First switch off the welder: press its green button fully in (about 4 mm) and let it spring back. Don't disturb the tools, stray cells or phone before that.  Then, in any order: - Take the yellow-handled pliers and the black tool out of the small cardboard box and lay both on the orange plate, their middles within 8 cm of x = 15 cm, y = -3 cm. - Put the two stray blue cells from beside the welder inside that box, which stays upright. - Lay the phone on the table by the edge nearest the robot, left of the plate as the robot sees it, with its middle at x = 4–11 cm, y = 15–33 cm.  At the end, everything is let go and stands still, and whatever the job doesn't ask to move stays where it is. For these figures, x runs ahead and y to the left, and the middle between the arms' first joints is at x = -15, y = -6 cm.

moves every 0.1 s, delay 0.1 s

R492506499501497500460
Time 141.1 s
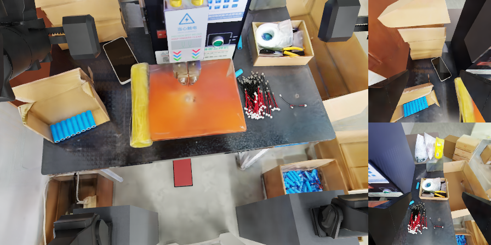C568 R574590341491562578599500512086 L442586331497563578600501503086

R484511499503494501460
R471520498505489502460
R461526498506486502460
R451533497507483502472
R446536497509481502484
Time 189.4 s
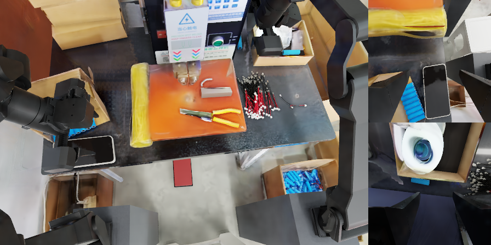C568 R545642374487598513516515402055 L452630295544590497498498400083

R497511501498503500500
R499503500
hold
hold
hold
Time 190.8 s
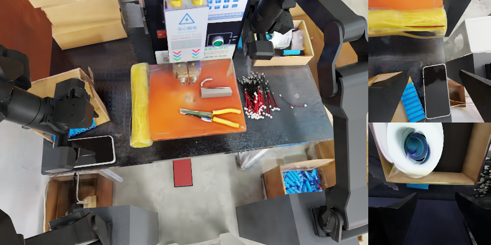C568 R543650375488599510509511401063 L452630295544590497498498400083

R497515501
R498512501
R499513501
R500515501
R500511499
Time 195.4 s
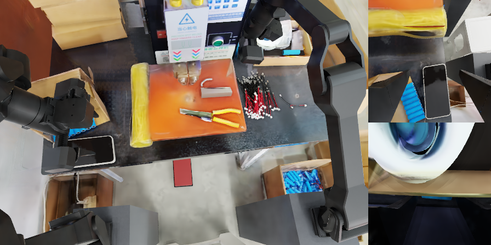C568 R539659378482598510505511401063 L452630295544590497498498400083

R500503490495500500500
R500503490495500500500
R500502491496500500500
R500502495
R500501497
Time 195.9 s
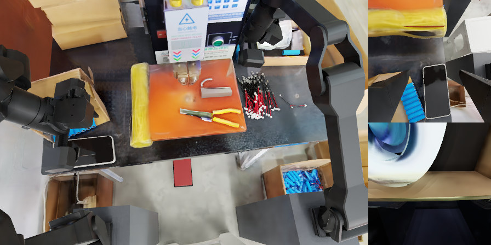C568 R539660374483598503505504400063 L452630295544590497498498400083

hold
hold
hold
hold
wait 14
R500500501500500500473
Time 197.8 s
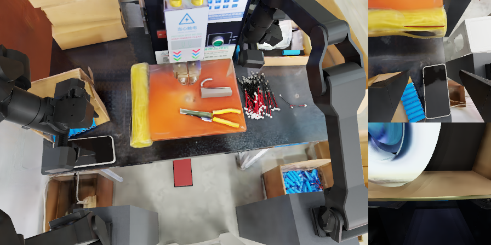C568 R539660374483598503505504400063 L452630295544590497498498400083

R500500501500500500473
R500500500500500500486
R500501499500500500491
R500501500500500500491
R500501500499500500491
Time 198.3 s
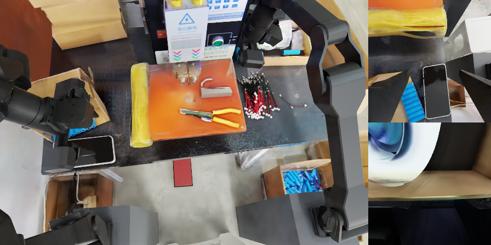C568 R539660374482598503505504400046 L452630295544590497498498400083

hold
hold
hold
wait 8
R502491500501500500490
R504481500
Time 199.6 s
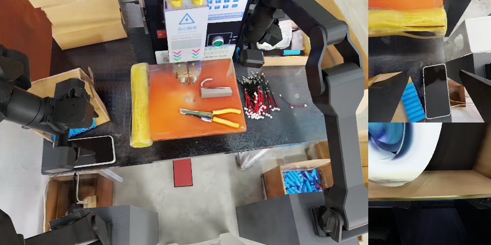C568 R539660374482598502505503400046 L452630295544590497498498400083

R507468498504498501490
R509459496506496501490
R512463491505489500490
R513471486503483499490
R518478484502474498490
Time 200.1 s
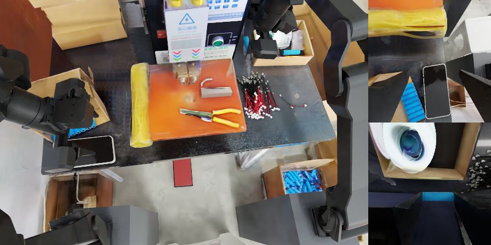C568 R543645371481598506514509401046 L452630295544590497498498400083

R521481484503468497490
R523485486504463495490
R524488490505460494490
R522491495506459493490
R520492499507459492490
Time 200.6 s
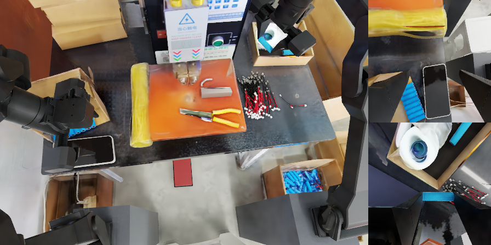C568 R553638363484599501569511428046 L452630295544590497498498400083

R516493505509460492490
R513494508509461492490
R510498510508467493490
R508501510506472494490
R505506509503479495490
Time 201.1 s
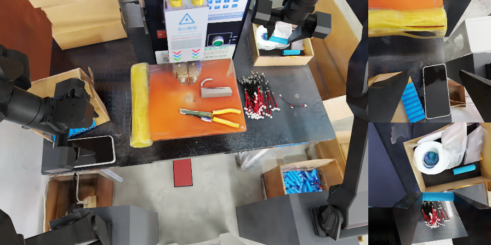C568 R561637364493600507599508486046 L452630295544590497498498400083

R504509508501484496490
R502519505498491497490
R501526504495494498490
R500527502495497499490
R500522501496499499490
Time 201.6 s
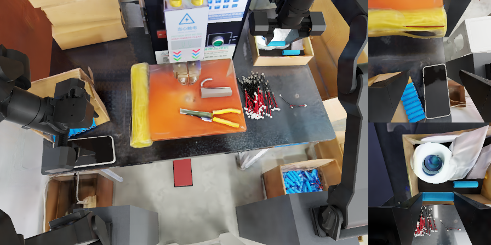C568 R563646366497600503600503506046 L452630295544590497498498400083

R500516501
R499514501
R500508500
hold
hold
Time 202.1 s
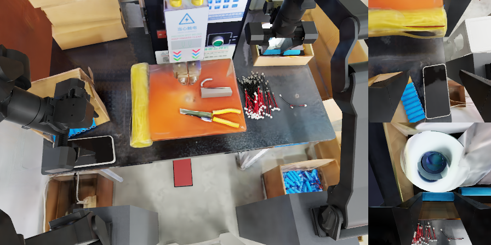C568 R563654366497600500600503507046 L452630295544590497498498400083

R500498500
hold
hold
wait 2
R500499500500500500514
R500499500500500500512
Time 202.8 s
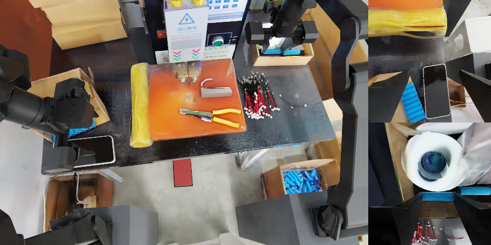C568 R563653366497600500600503507046 L452630295544590497498498400083

R500490500501500500508
R500483500
R500472500504500501500
R501466499506500501500
R502468496507500501500
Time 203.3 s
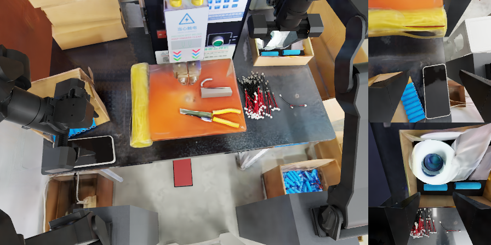C568 R563645366497600504600503507055 L452630295544590497498498400084

R503471494506500501500
R505473488506500501500
R508472483508501500500
R507479484506500499500
R505485488505500500500
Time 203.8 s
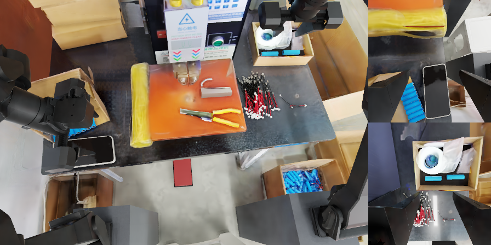C568 R564630362496599516600503507055 L452630295544590497498498400084

R502493494
R501498498
hold
hold
hold
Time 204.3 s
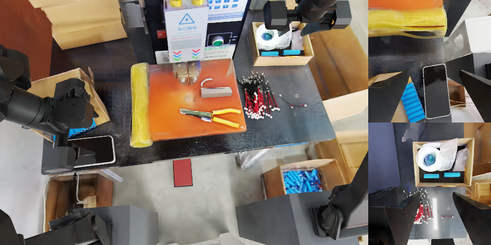C568 R566627359496598519600503507055 L452630295544590497498498400084

hold
hold
hold
hold
hold
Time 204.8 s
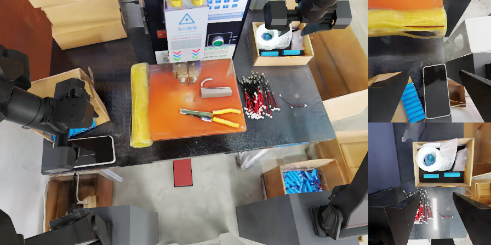C568 R566627359496598519600503507055 L452630295544590497498498400084

hold
hold
hold
hold
hold
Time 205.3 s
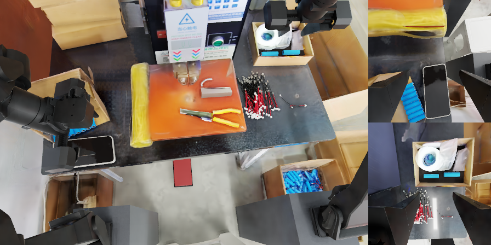C568 R566627359496598519600503507055 L452630295544590497498498400084

done
